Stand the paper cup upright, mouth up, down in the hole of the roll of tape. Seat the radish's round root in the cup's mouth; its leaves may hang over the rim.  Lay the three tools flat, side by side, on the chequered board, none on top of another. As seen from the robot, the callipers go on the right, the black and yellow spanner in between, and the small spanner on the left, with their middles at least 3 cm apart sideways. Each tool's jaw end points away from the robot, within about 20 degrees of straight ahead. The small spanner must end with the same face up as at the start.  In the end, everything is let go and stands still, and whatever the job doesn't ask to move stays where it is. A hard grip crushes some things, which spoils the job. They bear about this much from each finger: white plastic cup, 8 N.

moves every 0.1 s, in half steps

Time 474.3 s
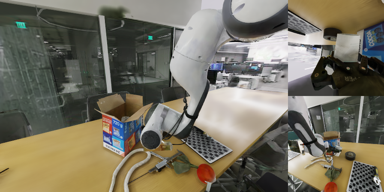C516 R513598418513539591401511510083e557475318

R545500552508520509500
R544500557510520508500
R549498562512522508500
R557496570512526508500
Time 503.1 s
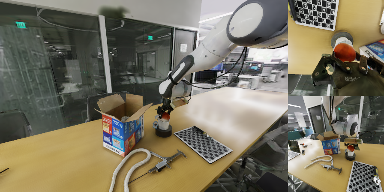C516 R531600442486597517419499442083e581477338

R500500500500500498510
R504486507
R504478511
R504478511
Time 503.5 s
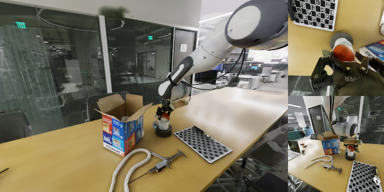C516 R530601442486598517419499441088e581478339

R505482507
R508488500
R508492498
R507496495
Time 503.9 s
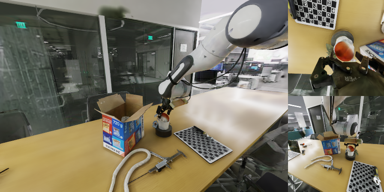C516 R531599443486597518419499441088e581478338

R505500493
R502502491
R504484489
R506466489
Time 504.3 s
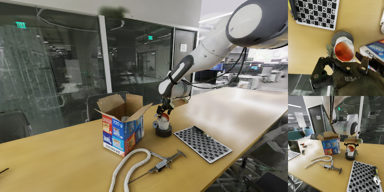C516 R531599443487598518419499442088e581477338

R509436484
R513412481
R540422476494512501500
R566438473490522500500
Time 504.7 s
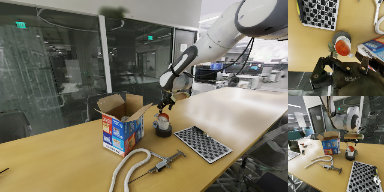C516 R534588441488598517417499444088e583471333

R562466476492520502500
R569500478492520502500
R571524480491520504500
R578540481491520504500
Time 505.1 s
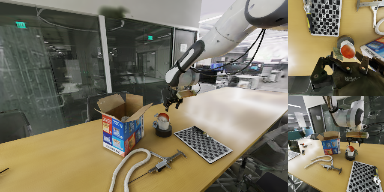C516 R544585439491598515412499452088e586468330

R562534486493516505500
R563532488493516505500
R566530491493518507500
R574532492493520507500
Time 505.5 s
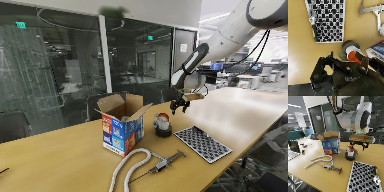C516 R557592437492599510408496461088e589468331

R560526494495516507500
R562526494496510503500
R564528494498506500500
R572532494496502501500
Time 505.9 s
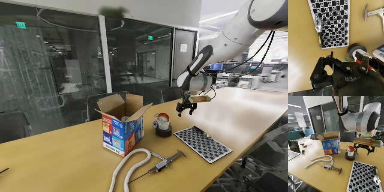C516 R568596435494600507405496468088e592468332

R560528496
R567530499498498500500
R571534500498496498500
R577538499497496496500
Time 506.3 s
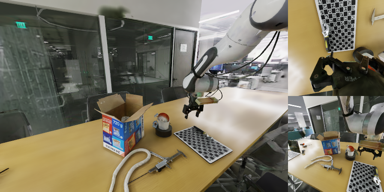C516 R579599433496600504405497469088e594468332

R564536502498494498500
R562536504497494496500
R560536505497494496500
R556534505497494496500
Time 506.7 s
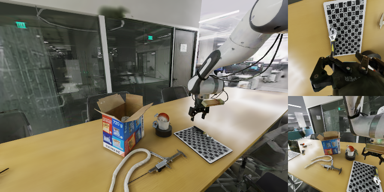C516 R589602432498600502405499469088e596469334

R550532506498494498500
R542528506498494498500
R532524508500494500500
R526522509500494500500
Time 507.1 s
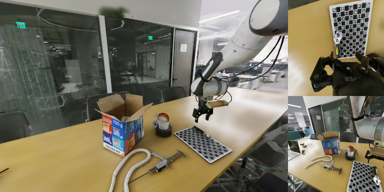C516 R595605431500600501405500469088e598470335

R522520510500494500500
R520520510500494500500
R520520510500494500500
R520520510500494500500
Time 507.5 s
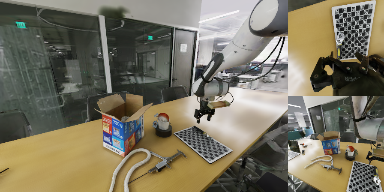C516 R599606431501600500405501469088e598470335

R520518510500494500500
R514516511
R511514512
R507514513
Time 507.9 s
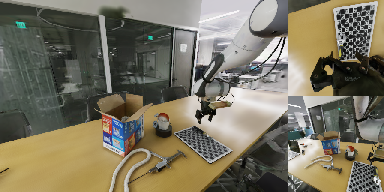C516 R600606431501600500405501468088e599470336

R505514513
R503514514
R503514514
R503512514
R501508514
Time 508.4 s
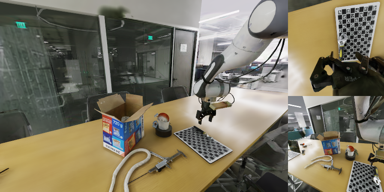C516 R602608431501600499406501467088e599471337

R496506511
R493502507
R495500505
R496498503
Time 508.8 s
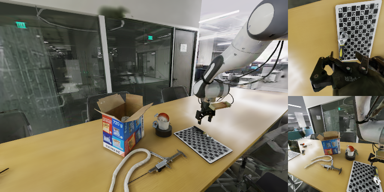C516 R601608432501600500406501466088e599472338

hold
hold
hold
hold
R497514496500500500464
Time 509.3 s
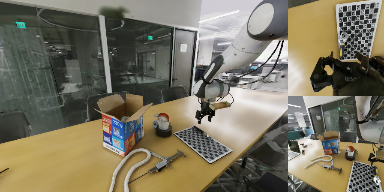C516 R601608433501600500406501466087e599472338

R497528496500502502464
R498550498500502502467
R500564498500502502477
R500554498498502502487
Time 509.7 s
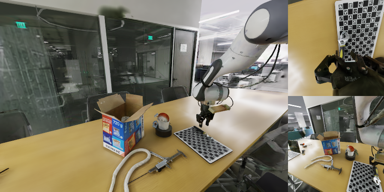C516 R601613433500600501406501466056e599474340

R498550500
R497542505
R497536507
R497532507
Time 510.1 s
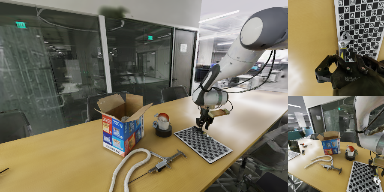C516 R601621432500600500406500467052e599478343

R497524507
R499520506
R499518506
R499518504
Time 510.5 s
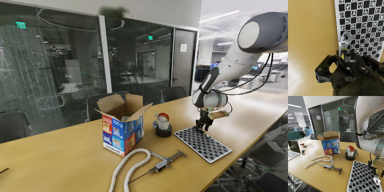C516 R601624432500600500406500467052e599480345

R497520505
R497520505
R497516505
R499510504
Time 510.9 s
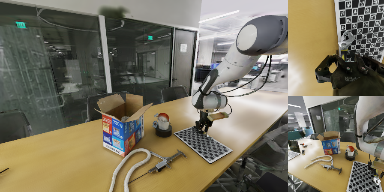C516 R601626432500600500406500467052e599482346

R499506504
R499502504
hold
hold
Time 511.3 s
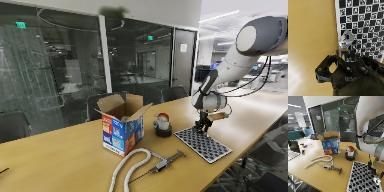C516 R601626433500600500406500467052e599482346

hold
hold
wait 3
R500500500500500500460
R500500500500500500460
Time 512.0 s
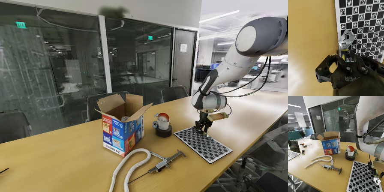C516 R601627433499600500406499467044e599482346

R500500500500500500460
R500500500500500500461
R500500500500500500471
R500500500500500500474
